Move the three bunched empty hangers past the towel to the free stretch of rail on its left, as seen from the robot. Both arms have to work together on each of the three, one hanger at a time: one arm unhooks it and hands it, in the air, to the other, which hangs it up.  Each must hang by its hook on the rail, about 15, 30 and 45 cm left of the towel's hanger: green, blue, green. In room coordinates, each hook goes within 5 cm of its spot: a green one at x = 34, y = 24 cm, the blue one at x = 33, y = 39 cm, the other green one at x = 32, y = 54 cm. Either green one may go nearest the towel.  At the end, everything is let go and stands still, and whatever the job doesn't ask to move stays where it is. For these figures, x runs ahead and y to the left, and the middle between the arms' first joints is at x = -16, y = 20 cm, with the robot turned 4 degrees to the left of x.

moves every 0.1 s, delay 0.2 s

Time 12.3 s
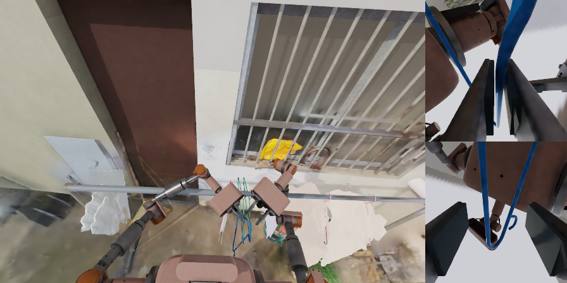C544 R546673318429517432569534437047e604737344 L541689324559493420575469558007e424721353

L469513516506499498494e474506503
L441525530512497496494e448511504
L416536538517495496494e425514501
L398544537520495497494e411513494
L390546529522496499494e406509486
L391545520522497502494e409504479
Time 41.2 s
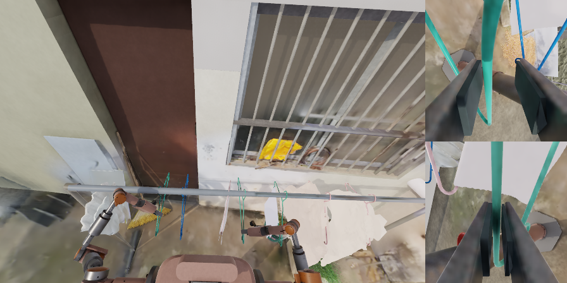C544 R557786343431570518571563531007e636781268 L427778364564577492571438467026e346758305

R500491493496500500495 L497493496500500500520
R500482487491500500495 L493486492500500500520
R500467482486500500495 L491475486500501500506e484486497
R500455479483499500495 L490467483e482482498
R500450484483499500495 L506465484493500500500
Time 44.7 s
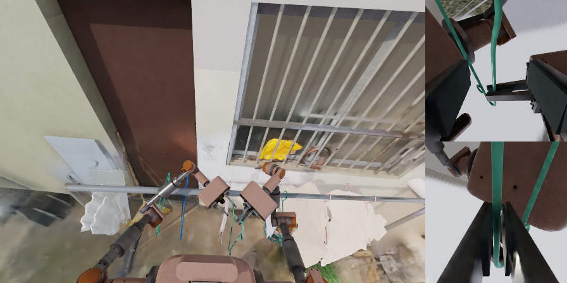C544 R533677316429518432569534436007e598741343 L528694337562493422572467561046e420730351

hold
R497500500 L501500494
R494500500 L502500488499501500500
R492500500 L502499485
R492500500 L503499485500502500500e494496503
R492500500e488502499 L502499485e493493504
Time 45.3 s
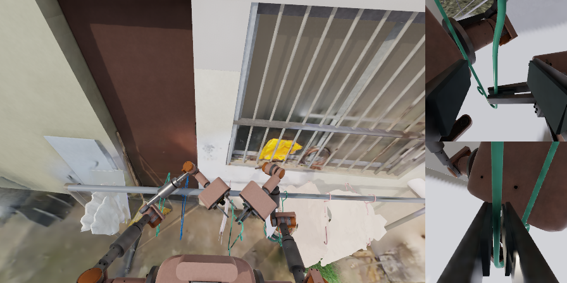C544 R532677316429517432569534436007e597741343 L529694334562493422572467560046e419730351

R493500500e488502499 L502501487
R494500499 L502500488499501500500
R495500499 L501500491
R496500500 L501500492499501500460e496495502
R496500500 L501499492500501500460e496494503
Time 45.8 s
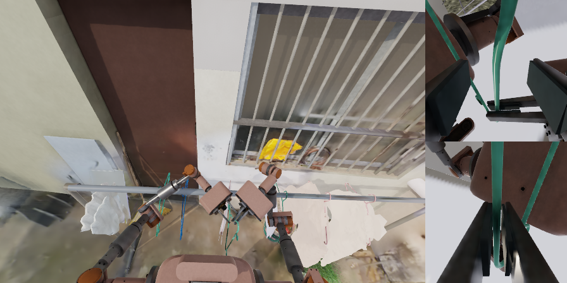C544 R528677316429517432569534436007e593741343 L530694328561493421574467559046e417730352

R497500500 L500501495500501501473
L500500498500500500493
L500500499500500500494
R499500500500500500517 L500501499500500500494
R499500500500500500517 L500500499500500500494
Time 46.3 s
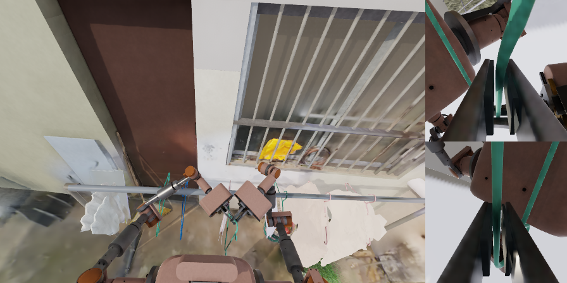C544 R528677316429517432569534436007e592741343 L530694326560492420574468559007e416730352

R500500500499500500507
hold
hold
hold
R503496502500500500524 L495495499
R506492505500500500524 L491489498
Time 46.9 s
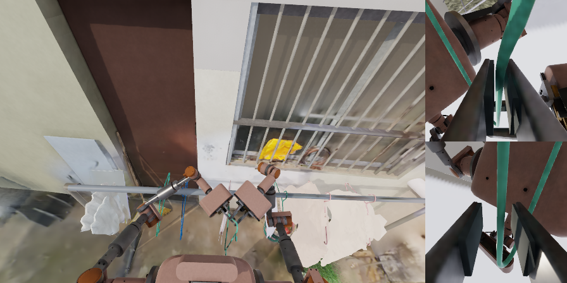C544 R527677316429517432569534436023e592741343 L530694325560492420574468559007e416729352

R508490506500500500507 L489486498
R508490506 L489486498
R505495504 L493492499
R502498502 L497497500
R500500500 L500500500
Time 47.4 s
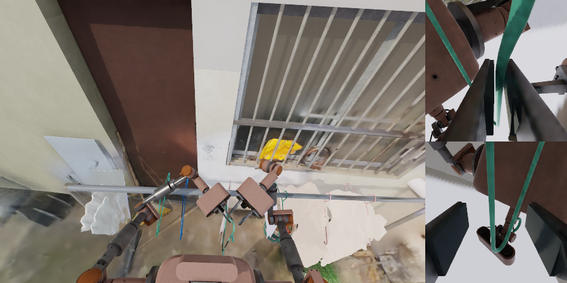C544 R529673318429516432569534436047e593738345 L526689324559492420575468558007e413728353

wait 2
L496508504504499499494e496499501
L486529514514497498494e484498501
L473552526525496499494e470496502
L460566536531496500494e460494501
L453567540532498501494e457494500
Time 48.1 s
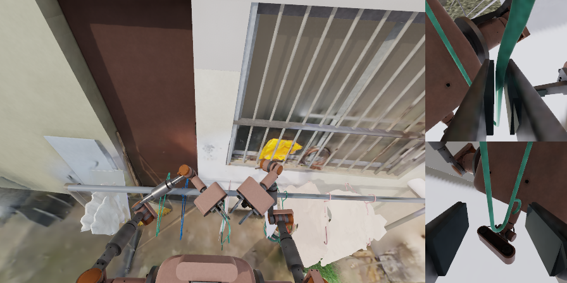C544 R530673319429516432569533436047e593737345 L520700329562506422572455553007e406727354

L454557536527499502494e462494498
L468536524517500502494e474496498
L485515510507500502494e489498499
L497503503
hold
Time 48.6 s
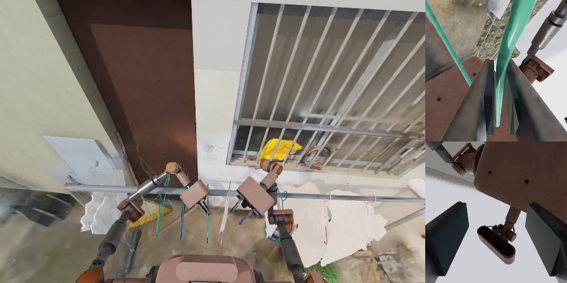C544 R530673319429516432569533436047e593737345 L503723343563535431571438534007e392725354

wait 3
L500506502503500500494
L500511505507500500494
L500514507508500500494
L500510505506500500494e504511497
L500510503505500500494e505514496
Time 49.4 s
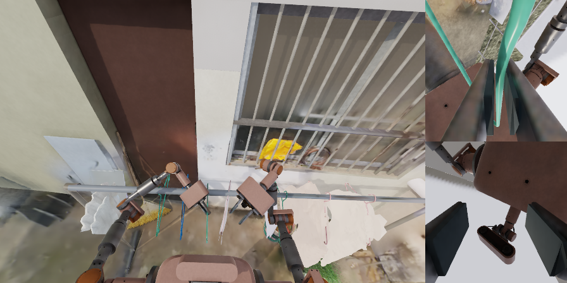C544 R530673319429516432569533436047e593737345 L503725345563540433571436529007e392725354

L500512503505500499494
L500515503505500499494
L500515503505500500494
L500515504505500500494
L500512503504500500494
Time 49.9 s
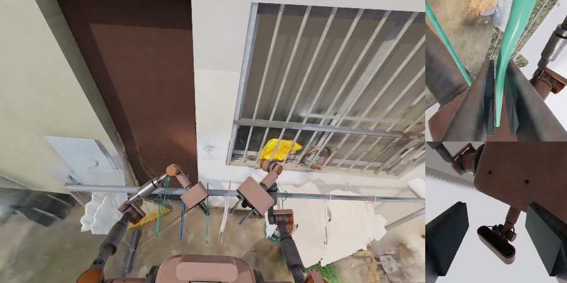C544 R530673319429516432569533436047e593737345 L503731347563546437571433523007e392729353

L500512503505500500494e502510497
L500513504506500500494e502510496
L500514505506500500494
L500514505506500500494
L500514505506500500494
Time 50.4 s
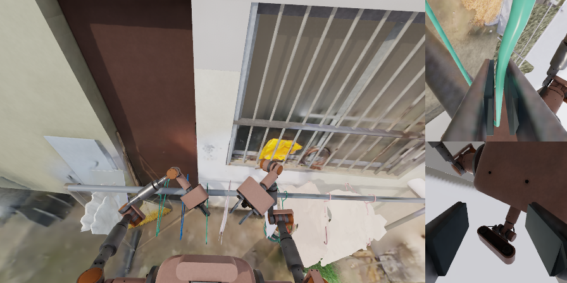C544 R530673319429516432569533436047e593737345 L503739349563552442571432516007e392732351

L500514505505500500494
L500510503503500500494
L500510502505500500494
L500513502507500500494
L500515502508500500494e499511495
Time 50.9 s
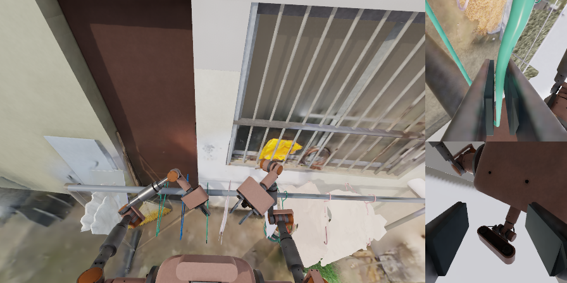C544 R530673319429516432569533436047e593737345 L503744351564556447571430510007e392733351

L500515502508500500494e500512494
L500510501505500500494
L500510501505500500494
L500513501507500500494
L500516500508500500494
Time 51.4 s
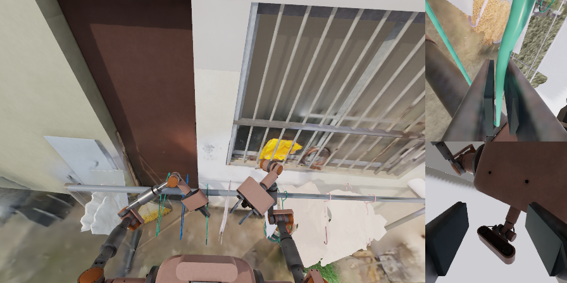C544 R530673319429516432569533436047e593737345 L503751352564562454571429502007e391737349

L500516500508500500494e499514493
L500515500507500500494e501515492
L500514501507500500494
L500514502507500500494
L500514502507500500494
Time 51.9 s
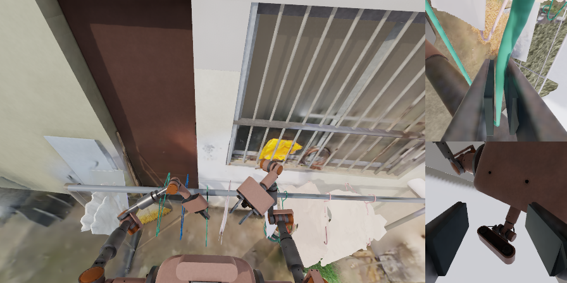C544 R530673319429516432569533436047e593737345 L503759353564568463571430493007e389742346

L500515502507500500494e501515491
L500515502507501500494e503517490
L500510501504500500494
L500509503504500499494
L500511505506500499494
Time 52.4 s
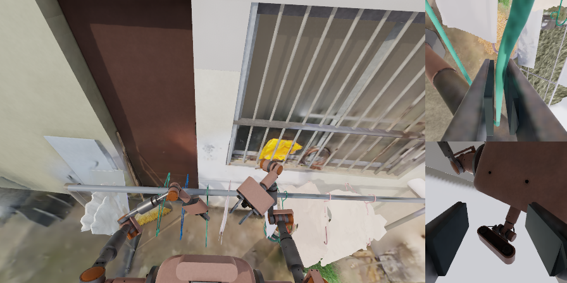C544 R530673319429516432569533436047e593737345 L503766354563572471571431484007e389748343

L500514506507500500494e503514491
L500514505508500500494e505516490
L501514504507500500494
L500513506507500500494
L500512508507500500494
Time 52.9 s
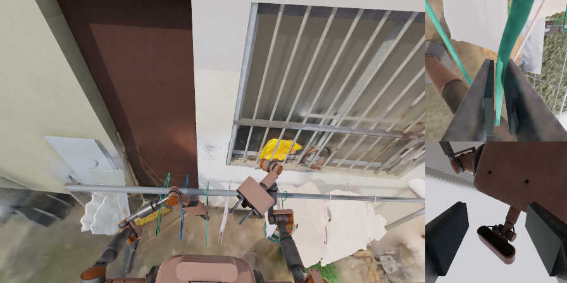C544 R530673319429516432569533436047e593737345 L503772357564574480570433476007e389753339

L500512508507500500494e505513490
L500512508507500500494e507516488
L501513508507500500494
L500508504504500500494
L500503501501500500520
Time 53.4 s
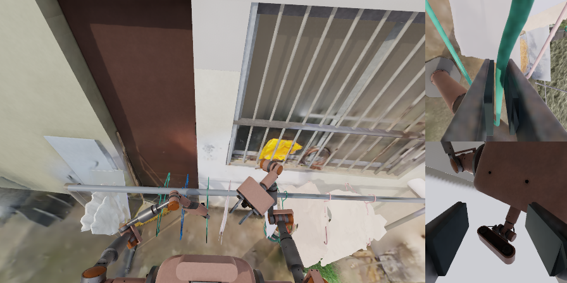C544 R530673319429516432569533436047e593737345 L503778362564576490570437467007e390758335

L500500500500500500520e504504497
L500500500500500500509e504504497
hold
hold
hold
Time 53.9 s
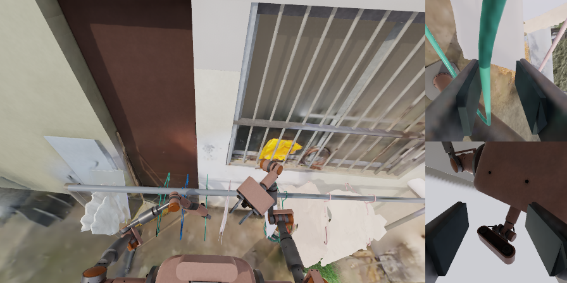C544 R530673319429516432569533436047e593737345 L503779362564576492570437466026e390759334

L495495500500500500520
L491489501500500500520
L482478502500500500505
L475470503
L471466505
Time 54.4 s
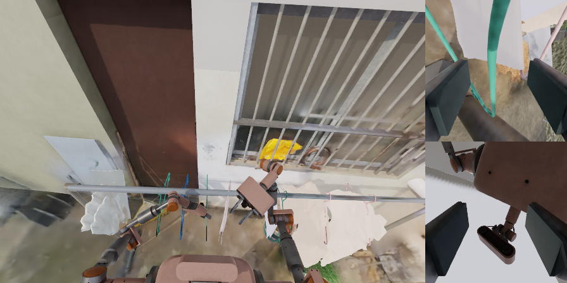C544 R530673319429516432569533436047e593737345 L501776362564576491570437465046e389758334

L471466505
L478474504
L485482503
L493492501
L498497501
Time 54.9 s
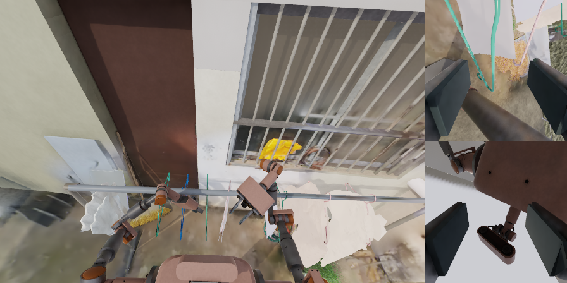C544 R530673319429516432569533436047e593737345 L488762364564576491570437465046e381752338

hold
hold
hold
hold
hold
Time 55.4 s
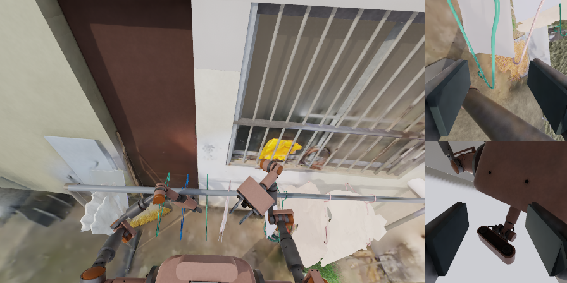C544 R530673319429516432569533436047e593737345 L487760364564576492570437465046e380751338

hold
hold
hold
hold
hold
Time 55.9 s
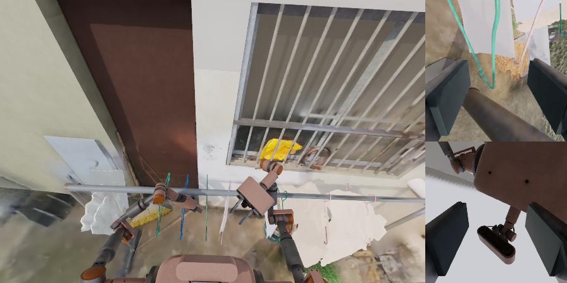C544 R530673319429516432569533436047e593737345 L487760364564576492570437465046e380751338

hold
hold
hold
hold
hold
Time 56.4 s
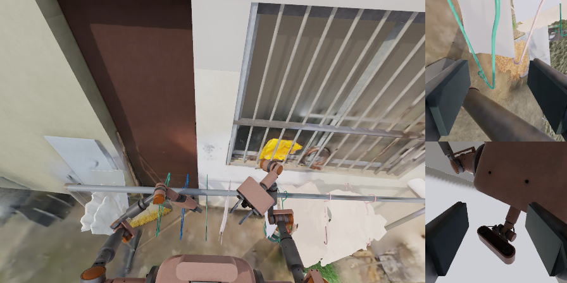C544 R530673319429516432569533436047e593737345 L487760364564576492570437465046e380751338

done
